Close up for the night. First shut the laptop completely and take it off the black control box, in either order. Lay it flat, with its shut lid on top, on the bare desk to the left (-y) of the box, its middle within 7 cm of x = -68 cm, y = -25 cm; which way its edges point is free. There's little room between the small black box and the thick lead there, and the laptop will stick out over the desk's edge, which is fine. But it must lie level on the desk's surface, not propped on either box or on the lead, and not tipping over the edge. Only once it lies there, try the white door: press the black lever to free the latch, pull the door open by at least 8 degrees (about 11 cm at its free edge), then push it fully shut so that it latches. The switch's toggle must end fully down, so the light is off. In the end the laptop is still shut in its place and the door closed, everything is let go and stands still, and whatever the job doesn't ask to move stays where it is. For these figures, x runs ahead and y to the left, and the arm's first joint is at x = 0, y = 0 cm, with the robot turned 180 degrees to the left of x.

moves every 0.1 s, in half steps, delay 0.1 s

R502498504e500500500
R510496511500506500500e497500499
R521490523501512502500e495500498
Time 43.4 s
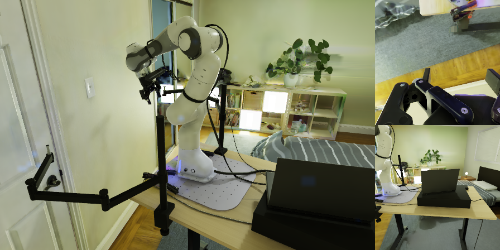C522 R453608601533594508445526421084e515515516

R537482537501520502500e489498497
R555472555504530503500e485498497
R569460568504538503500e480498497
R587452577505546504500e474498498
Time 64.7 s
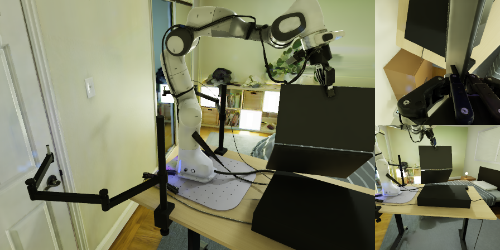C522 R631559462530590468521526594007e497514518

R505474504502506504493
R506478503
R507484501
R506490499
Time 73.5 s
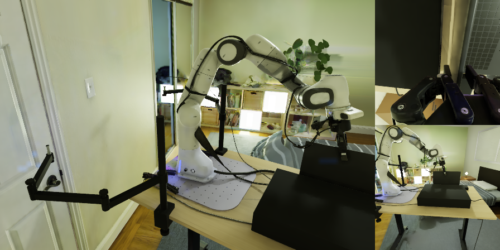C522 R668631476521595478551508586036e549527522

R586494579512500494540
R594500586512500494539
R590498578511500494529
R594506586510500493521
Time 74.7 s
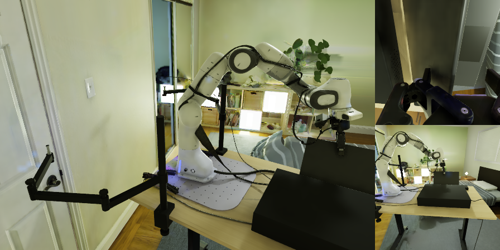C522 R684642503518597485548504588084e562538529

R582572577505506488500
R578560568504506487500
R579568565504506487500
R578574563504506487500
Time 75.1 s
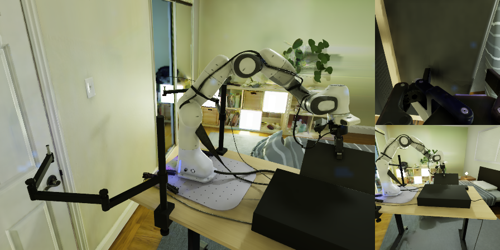C522 R687651509517598486548505587084e567544531

R576576560504506487500
R571576555503506485500
R570572552503506485500
R564560546503504485500
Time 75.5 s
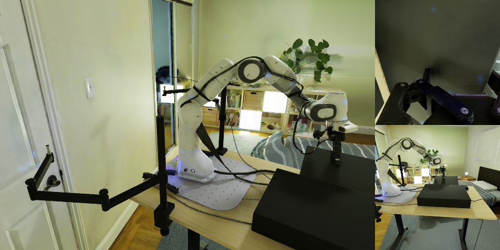C522 R690662513516598485548505587084e571550532

R562552542503504485500
R558544538503506485500
R557542536506506486500
R555528537506506486500
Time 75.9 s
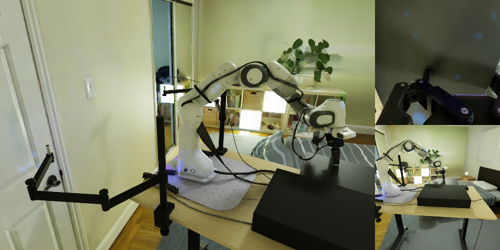C522 R691669514516598485548505587084e574555533

R554528535506504486500
R553526533505504484500
R553526533505504484500
R550522532503506485500
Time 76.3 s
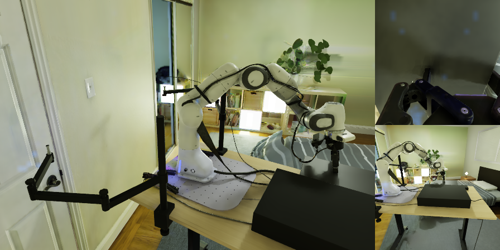C522 R692673514517598485548505587084e575557533

R550522531504506487500
R550522531504506487500
R550524531504506487500
R549526529506506486500
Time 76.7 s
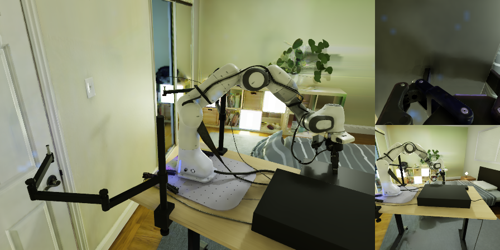C522 R692675515516598485548505587084e576559534

R549524529506506486500
R549518529506506486500
R548512527504504487500
R548506527503504485500
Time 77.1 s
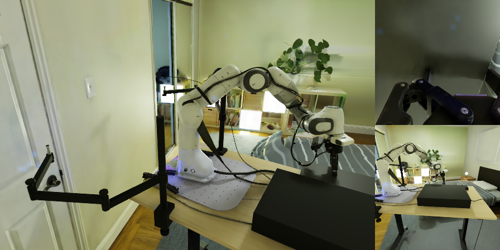C522 R692678515516598485548505587084e577560534

R548504527503504485500
R546504528503504485500
R546504528504504487500
R540504525505504488500
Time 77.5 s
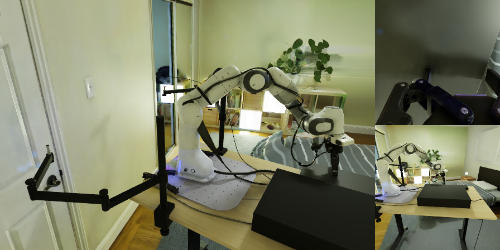C522 R694677516519597486549503587084e577561534

R529506521503504492500
R516508514
R506508508
R499508503
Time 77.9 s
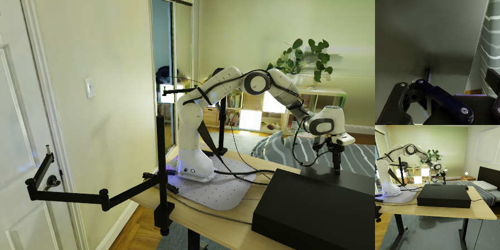C522 R699677519523596487550500586084e578563535

R496510500
R493510499
R493510499
R493510499
R493510499
R493510499
R493510499
R493510499
R487484500
R483460502
R471418506
R459378508
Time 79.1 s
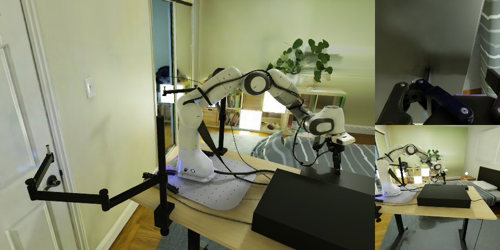C522 R699676520523596487551500586084e577561535

R435342509
R430362504
R403358505500502509500
R386358507499502512500
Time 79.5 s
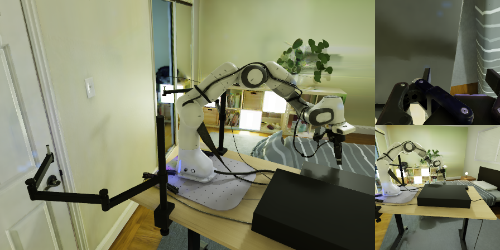C522 R698660522526596487550498586084e572553537

R395390502499502512500
R385380503499500512500
R376372503497500513500
R391396498497500511500
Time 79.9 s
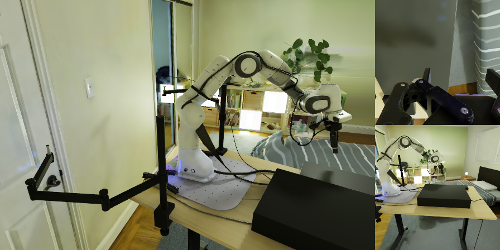C522 R691646525525596488551498586084e564542538

R383384500497500511500
R376374503497500511500
R391398498496500509500
R383386500496500509500
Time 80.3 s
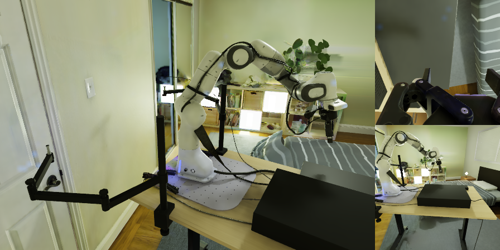C522 R682632527523596487552499586084e554532537

R375378502496500509500
R390404496496500509500
R383390500497500508500
R376382499497500508500
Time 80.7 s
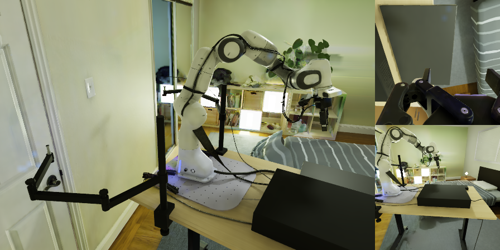C522 R674619530522597487552499585084e544525536

R393406492496500509500
R385394496496500509500
R379386497496500509500
R369372500496500509500
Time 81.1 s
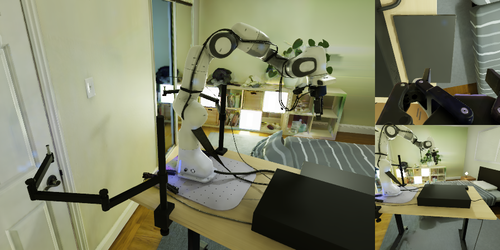C522 R665605532520597487553500585084e534519533

R387398495497500506500
R385392494497500506500
R380390494495500507500
R375380497493500508500
